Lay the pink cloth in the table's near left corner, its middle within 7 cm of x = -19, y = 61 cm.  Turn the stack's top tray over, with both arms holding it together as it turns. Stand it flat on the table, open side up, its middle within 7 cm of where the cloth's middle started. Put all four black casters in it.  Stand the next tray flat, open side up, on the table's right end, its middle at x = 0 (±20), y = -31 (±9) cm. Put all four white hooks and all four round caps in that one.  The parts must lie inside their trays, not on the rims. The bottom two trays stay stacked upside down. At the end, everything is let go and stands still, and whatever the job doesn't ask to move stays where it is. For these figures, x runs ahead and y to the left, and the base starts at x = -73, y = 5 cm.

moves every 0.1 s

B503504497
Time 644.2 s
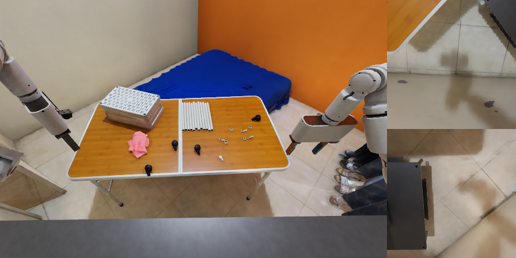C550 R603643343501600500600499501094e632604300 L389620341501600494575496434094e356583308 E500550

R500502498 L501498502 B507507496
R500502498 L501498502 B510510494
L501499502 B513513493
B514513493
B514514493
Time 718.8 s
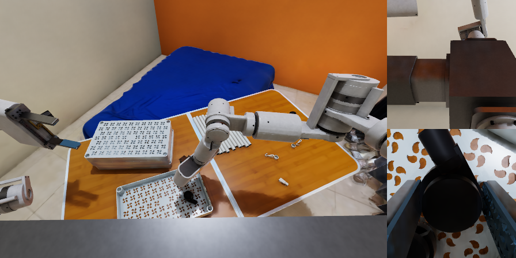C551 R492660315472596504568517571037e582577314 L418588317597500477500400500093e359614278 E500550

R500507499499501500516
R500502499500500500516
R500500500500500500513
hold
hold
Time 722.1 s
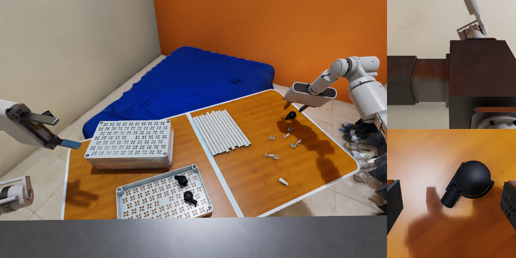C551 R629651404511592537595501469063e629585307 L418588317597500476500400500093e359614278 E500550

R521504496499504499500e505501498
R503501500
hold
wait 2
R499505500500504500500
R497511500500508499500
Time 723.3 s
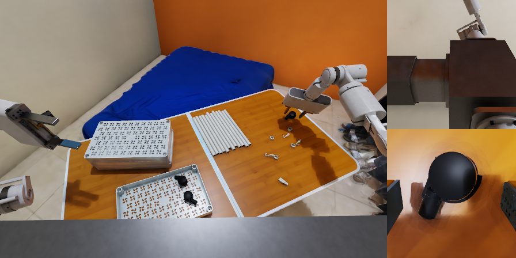C551 R631660404517592534589500455063e624586309 L418588317597500476500400500093e359614278 E500550

R502513505
R501512505
R500507503500500500460
R500501501500500500460
R500500501500499500460
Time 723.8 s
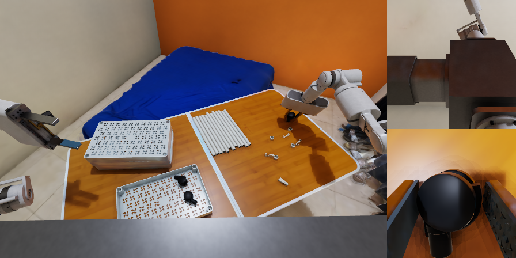C551 R631664406517592534589500455039e622585310 L418588317597500476500400500093e359614278 E500550

R500500500500499500460
R500500500500500500463
R500500500500500500463
R500500500500500500463
R500484500
R500468500
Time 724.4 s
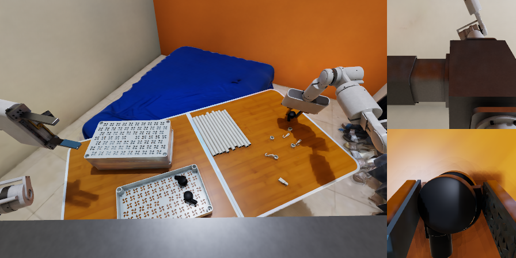C551 R631660405517593534590500455037e622585310 L418588317597500476500400500093e359614278 E500550

R501461501
R500462500
R500478500
R500494500
hold
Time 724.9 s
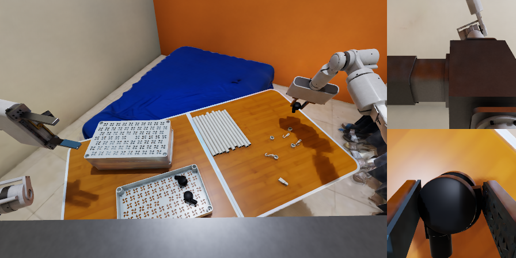C551 R631647406517592535590501455037e624580311 L418588317597500476500400500093e359614278 E500550

hold
hold
R488501502500498500490e496502501
R453503504501492500490e486506503
R405505503501483500490e473511504
R362508493501474500490e459514505
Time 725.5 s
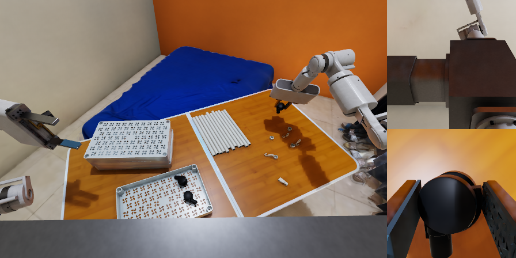C551 R603649406511592538596500472037e617583312 L418588317597500476500400500093e359614278 E500550

R329508474502468501490e449515503
R394505477501480501490e469509501
R387504458500477501490e465508499
R337505420500466502490e448511496
R387503439500476502490e463508496
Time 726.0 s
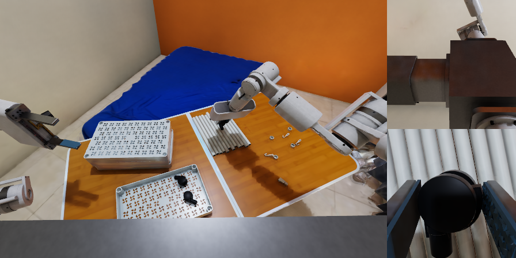C551 R529652381488591539597503522037e594589311 L418588317597500477500400500093e359614278 E500550

R403501425500476502490e466506494
R376499382500466502490e453506490
R418499415499476502490e466503492
R442499419499479501490e472502492
R437498393499474501490e465501489
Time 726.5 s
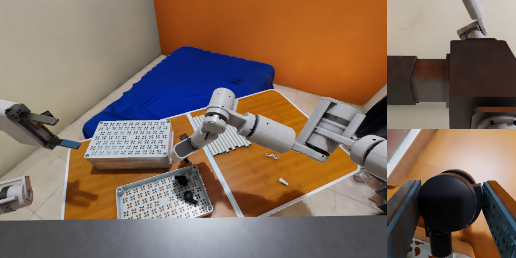C551 R486651333470591528577506563037e578591308 L418588317597500476500400500093e359614278 E500550

R447496395499475501490e467501489
R474498438499486500490e481500493
R491500477500495500490e493500497
R499500496
hold
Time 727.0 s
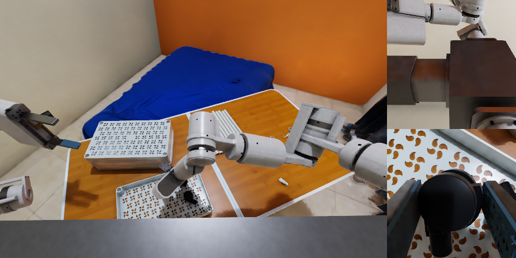C551 R475651310465591521565507576037e569591304 L418588317597500476500400500093e359614278 E500550

hold
hold
R500506500
R500512500
R500514500
R500515500
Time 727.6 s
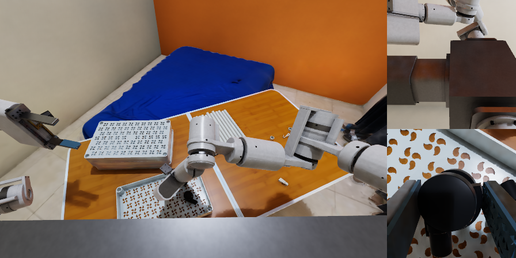C551 R475655310465591522565507576037e570593304 L418588317597500476500400500093e359614278 E500550

R499515500499500501490
R500514500
R500510500
R500505500500500500516
R500501500500500500516
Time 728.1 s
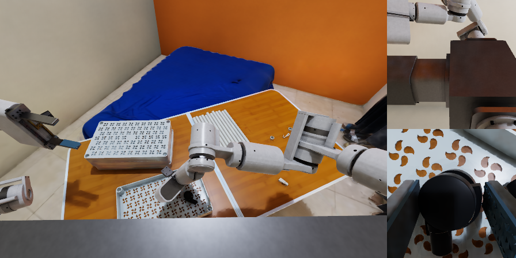C551 R475660310464591521565508576045e571596303 L418588317597500476500400500093e359614278 E500550

R500500500500500500513
hold
hold
hold
hold
R500488500
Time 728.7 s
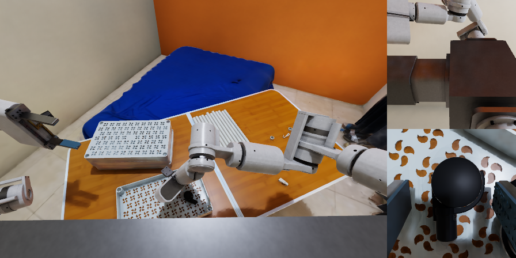C551 R476660311465591521565508576052e570595303 L418588317597500476500400500093e359614278 E500550

R500475500
R500460501
R500450500
R499447500500500500460
R499447500500499500460
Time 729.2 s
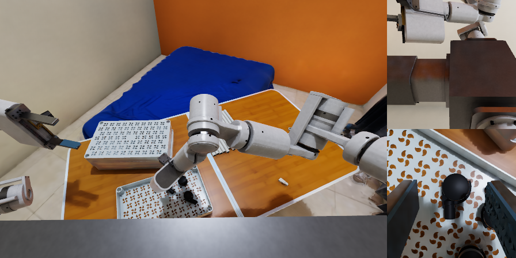C551 R476637311465591521565508575035e568585307 L418588317597500476500400500093e359614278 E500550

R500470501500499500460
R500492500501500500471
R500500499500500500485
hold
hold
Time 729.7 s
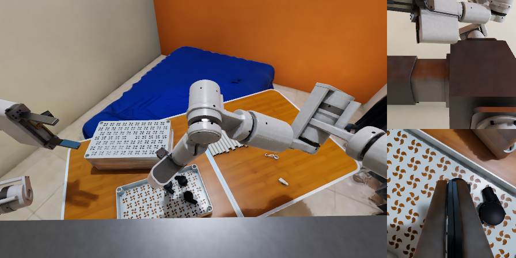C551 R475632311464591521565508576000e566580308 L418588317597500476500400500093e359614278 E500550

hold
L498501503500499499500e499500500
L494505512499496497500e496500496
L488512522499491495500e491501490
L481521531499486494500e488502485
L474531537498482494500e486502482
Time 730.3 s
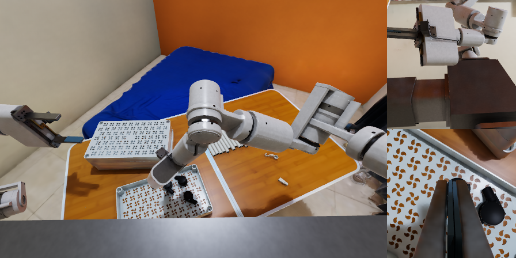C551 R475632311464591521565508576000e566580308 L412595328599492492492400500093e355614273 E500550

L466541539498479496500e484501480
L459551538498477499500e483499479
L454558533498477502500e483498479
L451562525498477505500e484497480
L451561517498479508500e486497481
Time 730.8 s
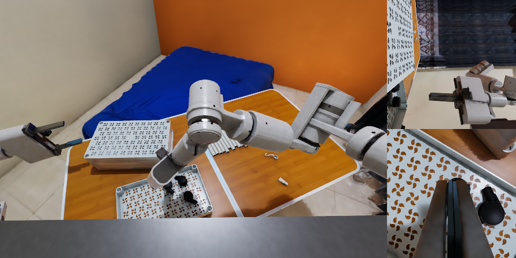C551 R475632311464591521565508576000e566580308 L388623345594495534495400498093e347614262 E500550

L456556509498483509500e488496486
L465543503498488507500e491496490
L479526500498493504500e495497495
L492510500499498502500e498499498
L499502500
